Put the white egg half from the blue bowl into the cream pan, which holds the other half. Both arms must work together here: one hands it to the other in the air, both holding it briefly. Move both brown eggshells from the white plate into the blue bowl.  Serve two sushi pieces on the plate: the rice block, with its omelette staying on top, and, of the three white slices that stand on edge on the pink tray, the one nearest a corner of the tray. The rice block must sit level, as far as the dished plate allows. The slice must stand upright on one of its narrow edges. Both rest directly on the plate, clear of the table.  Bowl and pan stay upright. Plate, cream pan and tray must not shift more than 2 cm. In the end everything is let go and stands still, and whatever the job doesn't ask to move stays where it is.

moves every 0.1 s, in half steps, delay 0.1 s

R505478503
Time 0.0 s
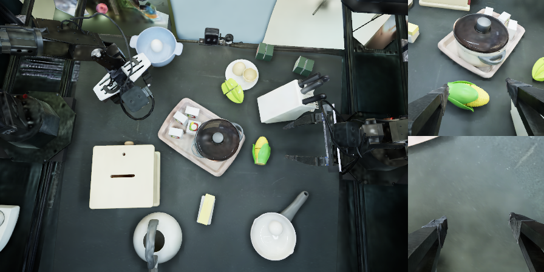C577 R453675320520598491419511442059 L546659282409542502494483598059

R511456504502500497500
R520432533507506500489
R527416560514512504489
R531436607522520513494
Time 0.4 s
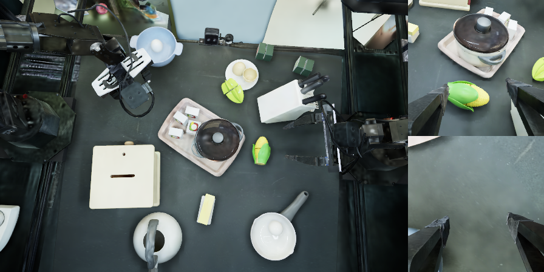C577 R454669323517598492418510444052 L546659282409542501494483598059

R536462638530526520500
R537480655531528526500
R538484658533530527500
R531500631527524521500
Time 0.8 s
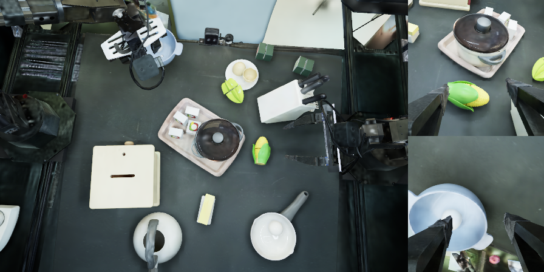C577 R459664345503600506409505460049 L546659282409542501494483598059

R525518606521518515500
R510534562512510507500
R499542532505504503500
R499522513
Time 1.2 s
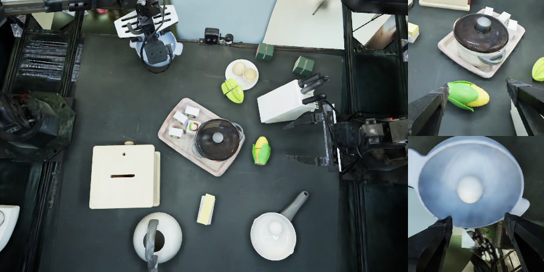C577 R462670361494599516405499469049 L546659282409542501494483598059

R500508504
R500496504
R501494503
R501494503
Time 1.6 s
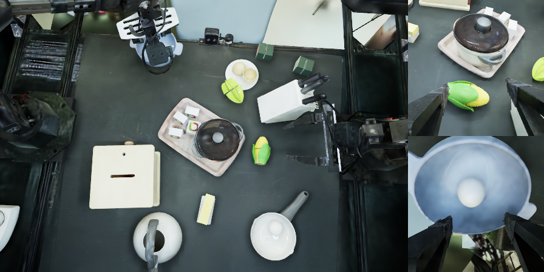C577 R462672362494598516405499470049 L546659282409542501494483598059

R501494503
R501494503
R501494503
R501494503
R502494501
R502494501
R502494501
R502494501
R502494501
R502496501
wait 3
R501512503
R501526505
R500548507
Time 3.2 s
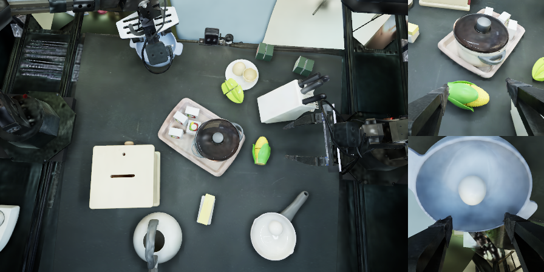C577 R462672362495598517405500470049 L546659282409542501494483598059

R494570506
R491574507
R490568505
R491562504
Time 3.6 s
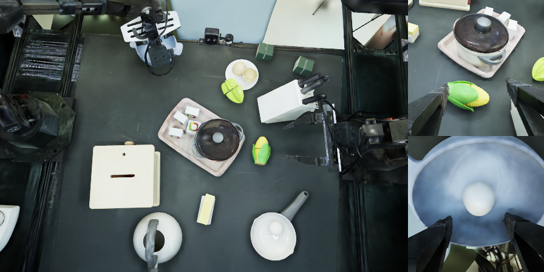C577 R463679364496598518404501471049 L546659282409542501494483598059

R493556503
R491542499
R490530497
R491522495
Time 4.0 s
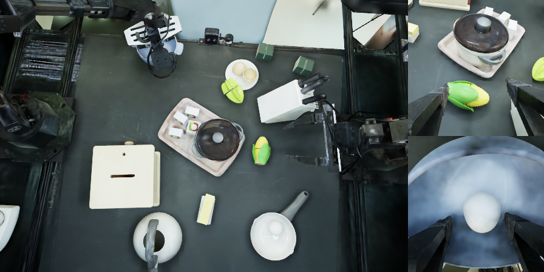C577 R463685366496598518404501471049 L546659282409542501494483598059

R490520494
R490520494
R490518494
R491514495498500503477
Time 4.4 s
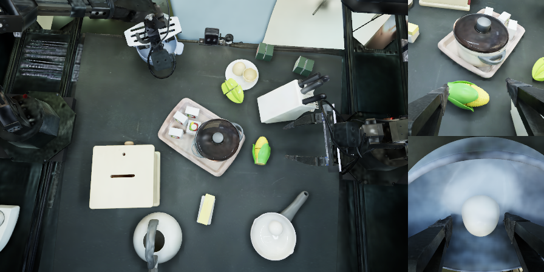C577 R462686366495598517404501471049 L546659282409542501494483598059

R497508498499500502477
R498506499500500500487
R498504499500500500490
R503480495501502498490
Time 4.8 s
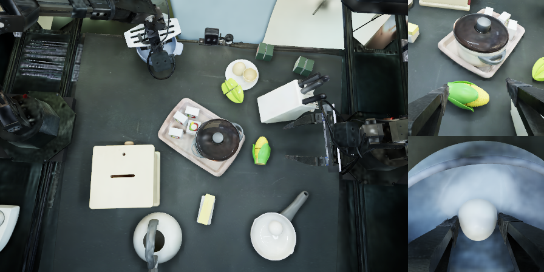C577 R462687365495598517404500471037 L546659282409542501494483598059

R509456489502502497490
R510418483503504495490
R515386479502506492490
R527370458502514485490
R542364441502520478490
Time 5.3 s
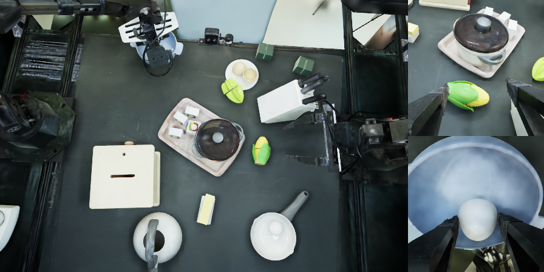C577 R461676363495598517404501471037 L546659282409542501494483598059

R563396407502522473490
R577432380501520475490
R584458364500520477490
R580470359499520478490
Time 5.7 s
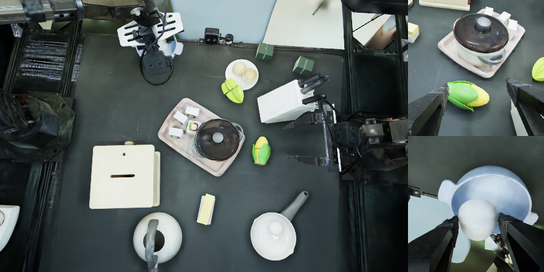C577 R471662348510598517403513481037 L546659282409542501494483598059

R584474361499520478490 L486488503499502502500
R587476363499520478490 L474476505497504505500
R589472364500520477490 L448462509491506504500
R590470363500520477490 L429454509486508503500
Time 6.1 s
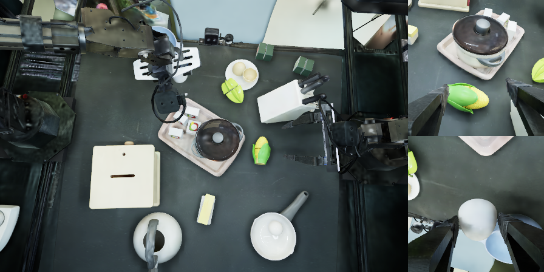C577 R484659324522596515403524491037 L544657283409542502495485599059

R586472361500520477490 L406450513487508502500
R586470358500520477490 L389448515485508502500
R578472370499518478490 L392456517485508502500
R574472381499518478490 L403464521487508502500
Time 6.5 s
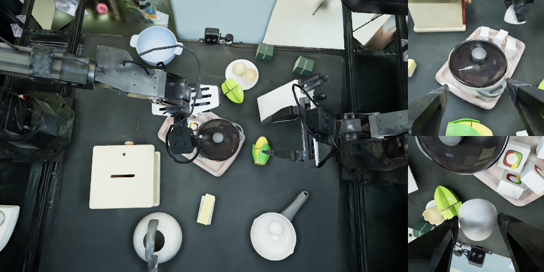C577 R498656302534593512406535501037 L529651285410543503501495600059

R555474412499512483490 L430472516492506502500
R543476432498510487490 L450476514495504504500
R524486468500504493490 L476488504499500502500
R511496490499502497490 L493496496500498500500
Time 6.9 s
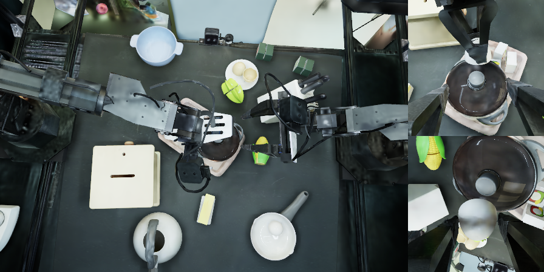C577 R506655288541591509409541507037 L519649287410544503504500600059

R508492495 L498494496
R506492494 L497492498
R506490494 L497492498
R506490494 L496492500
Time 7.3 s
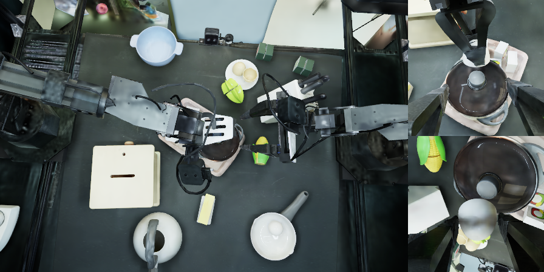C577 R506655288541591509409540507037 L519650287411545503503500600059

R506490494 L496492500
R506490494 L496490500
R506492494 L496490500
R506492494 L496490500
R505492496 L496490500
R504494498 L498492499
R502496497 L498496499
R502496497
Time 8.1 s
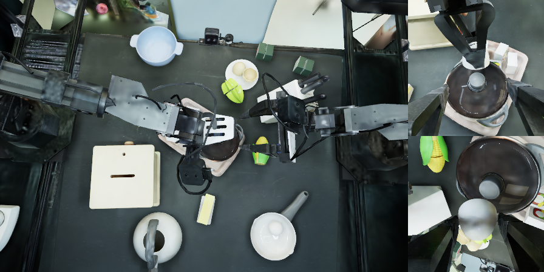C577 R506655288542590509409541507037 L518649287410544503503500600059

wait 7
L482496503501500503500
L464496509500502504500
L450508505
L444520504
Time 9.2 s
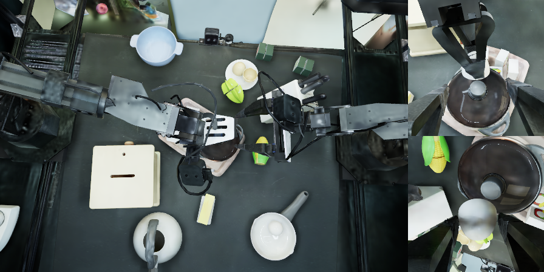C577 R507654287542590509409542508037 L514648287409542503504501600059

L448524501
L452522502
L460518501
L464518502
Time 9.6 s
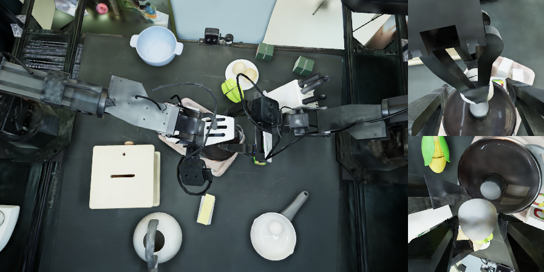C577 R507654287542590509409541508037 L505651287409542504504501600059

L484520500502498497500
L501520498
L507514500500498496466
L506512501499500497466
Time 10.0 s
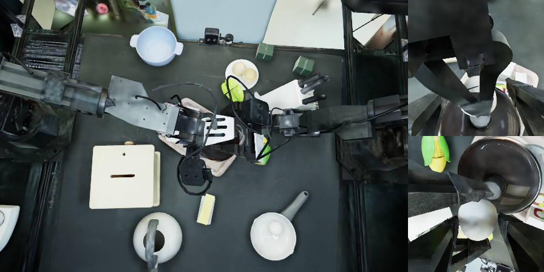C577 R507654287542590509409541508037 L502654287410543503504501600053

L506512501499500497479
L506510501499500497491
L508512502499500497491
L507512504500502496491
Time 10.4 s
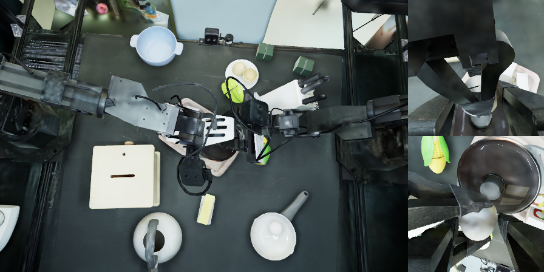C577 R506654287542590509409541507037 L502654287410543503503501600034

L507512504
L505508503
L506508501
L505508503
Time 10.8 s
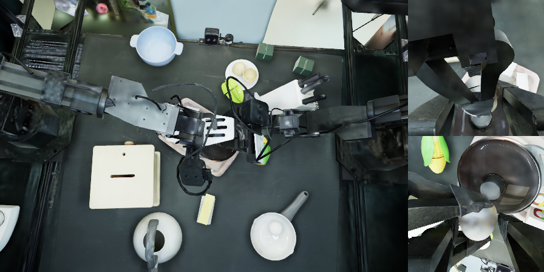C577 R506654287542590509409541508037 L502654287410542503504501600034

R500500500500498500514 L505508503
R500500500500498500511 L505508503
R501500503500498500507 L504506500
L497496501
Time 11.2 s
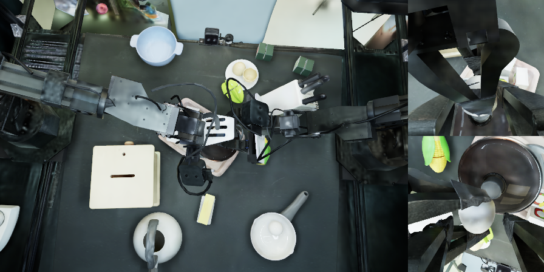C577 R507654287542590509409542508047 L503655287411545503504501600034

L497496501
L498496499
L498496499
L498496499
R497470493500502496500 L502504504
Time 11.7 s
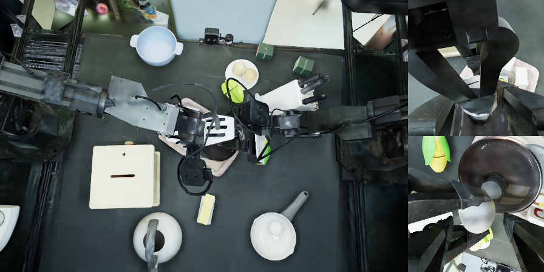C577 R507654287542590509409542507047 L503656287411545503504501600034

R493438484498504492500 L507514509
R479410499497498493507 L513522498
R469400516494492499507 L516522489498498499490
R496456568483476509505 L522510460501490498490
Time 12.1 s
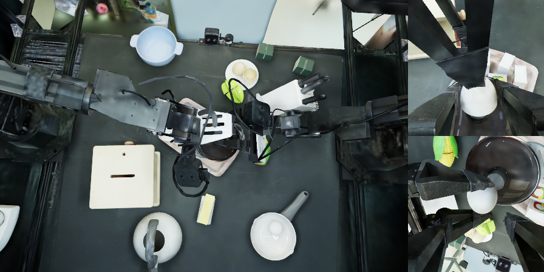C577 R505645287544589508410544506052 L504657288410544503504500600034

R530514614474460517500 L530500434502482497490
R550548649467450520500 L542500399504472493490
R553556653464448521500 L554506379504464489490
R552550646464448521500 L562514367505460484490
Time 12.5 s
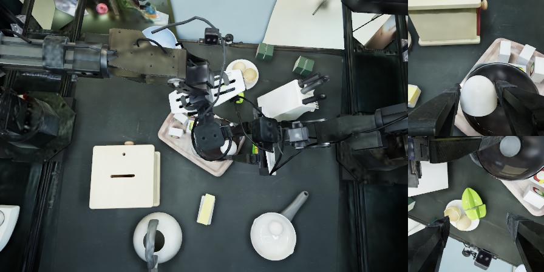C577 R509644305535594503409535478054 L510658276412547494492499600034

R554548640463450520500 L565518364506460483490
R550548638464450518500 L566518363503460483490
R549546637464450518500 L566518363503460483490
R540550615470460515500 L567526365505460480490
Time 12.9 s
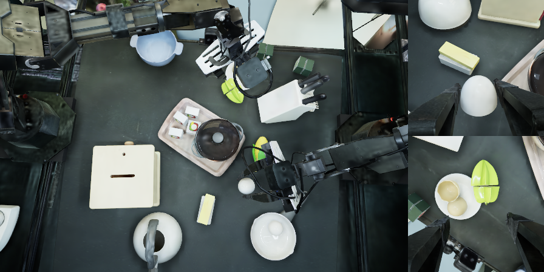C577 R519653330525597492419517444054 L521661252421556475468497595034

R530556593475468511500 L569532366506460478490
R515574556483480509500 L556528375506464483490
R505590531489490507500 L550524386506468487490
R502578513493496503500 L534538416503478490490
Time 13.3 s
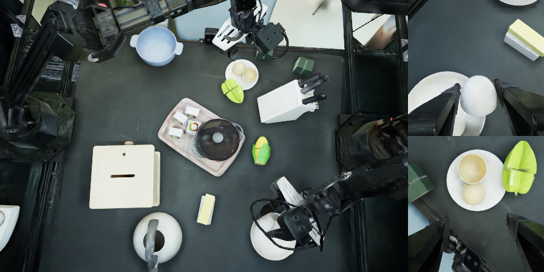C577 R524664345520597484430503428054 L532667231436566460447499585034

R500562504 L522558443500486493490
R496538502 L504554474498494496490
R493522503 L496544491
R493512503 L500528496
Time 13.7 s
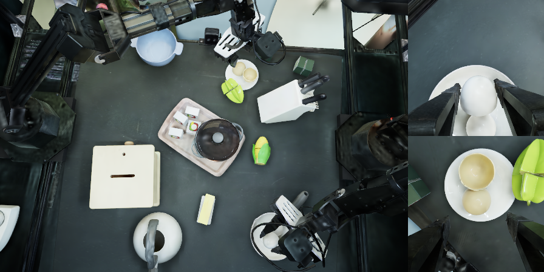C577 R525673345520596483432502427054 L536676222442568456439500580034

R492510502 L505514496
R492508502 L505506499
R493506503 L505504499
R495502504 L507504497
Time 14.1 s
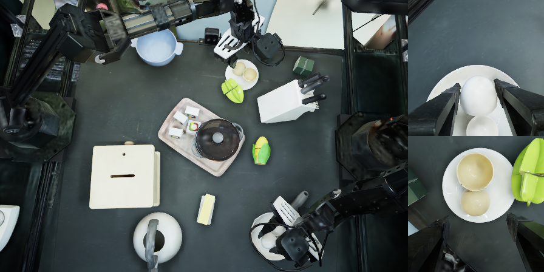C577 R525674345520596483431501427054 L535678221442568455440501580034

R495502504 L507504497
L507504497
L505504499
L505502499
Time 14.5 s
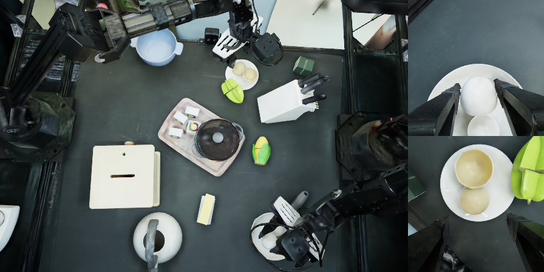C577 R524675346519596482431500427054 L536678221442568455440501580034

R502496501
R502496501
hold
hold
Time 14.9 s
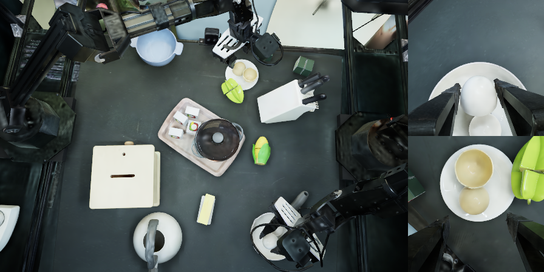C577 R524675346519596482431500427054 L536679221442568455440501580034

hold
hold
R502496501
R502496501
R502496501
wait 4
R505514491500502500500 L495512497
R510528480 L490522494499498502490
R511544478 L489534496
R505562480 L488536497
R502566485497502505500 L489524498
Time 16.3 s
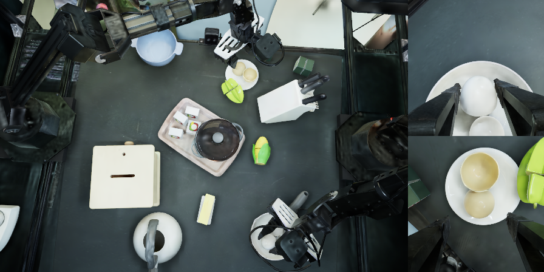C577 R525677346522596483432502427054 L536683220443568454438500578034

R499562495 L491510499
R497546493 L491502499500502500514
R499526495 L493500500500502500510
R499514495 L491498499500502500506
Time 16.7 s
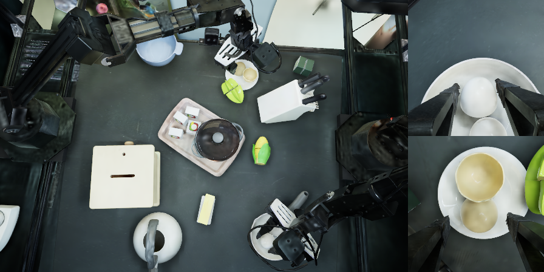C577 R526684345520596482431501428054 L536685220443568454438501579040

R499514495 L491498499
R499514495 L495474501499502502500
R499514495 L501452505497502505500
R499508495502500501474 L513418517
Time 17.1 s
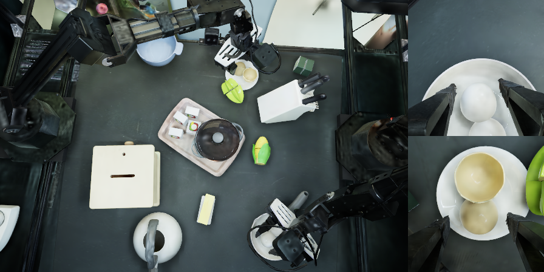C577 R525685345520596482431500428054 L535683220443568455439501579043

R499506495500500500474 L529400529501502503500
R499504495499500502485 L493396547525496497513
R496502495501500503492 L451402559550492490513
R504466498501500498492 L410446560563482477508
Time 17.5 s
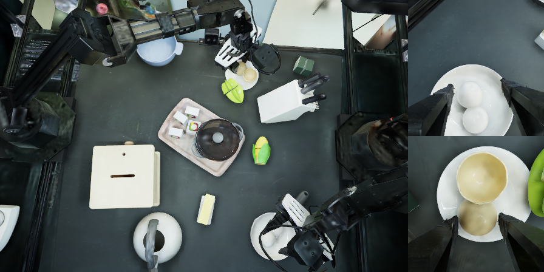C577 R526685345520596482431501427038 L536667225443572460436492576051

R511434502504500493492 L392486559570472465500
R508394502504500493490 L390506555566462456500
R505358503503498490490 L387502551559456452500
R459366510502490492490 L390498551544454450500
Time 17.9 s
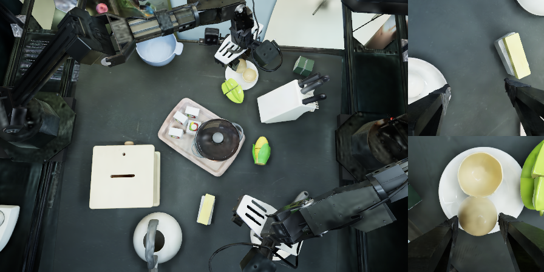C577 R525679345519597482431500428037 L518664234466593485418479553056

R413388520500482493490 L391496549534456451500
R375430537500472493490 L414518542521468461500
R356462553498466492490 L435538531510478471500
R349484554498466492490 L469548516503488483500
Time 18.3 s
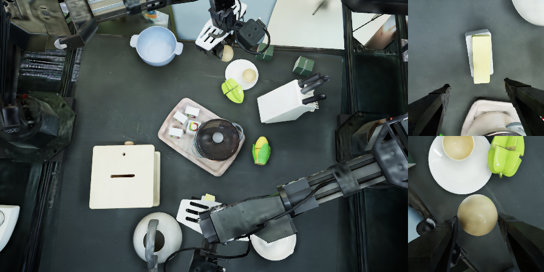C577 R510664347523596483439501421037 L501667242496600500403496525056

R349490549498468492490 L492546509501496491500
R350492543499468495490 L502524501
R350496540499466495490 L504506493500498500500
R369520536499470495490 L505498496
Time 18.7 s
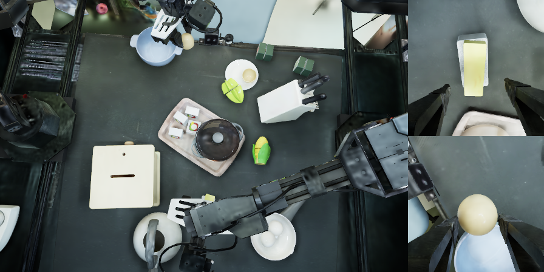C577 R483663355529595487455502411037 L499675243502600501402501522056

R390544532499474495490 L507496497
R442580512496484500490 L507494497
R483600497496494502490 L505494496
R504592489 L505494496
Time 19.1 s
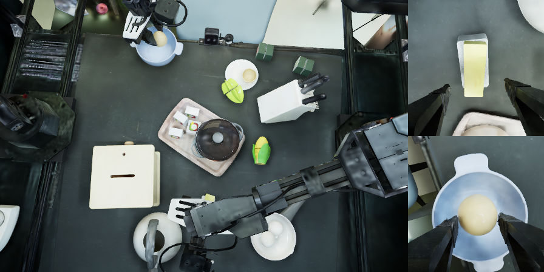C577 R467670359533594491467502406037 L499675243502600501402501522056

R508578486 L505492496
R506562490 L504494498
R504556493 L503494499
R499538497 L502492501
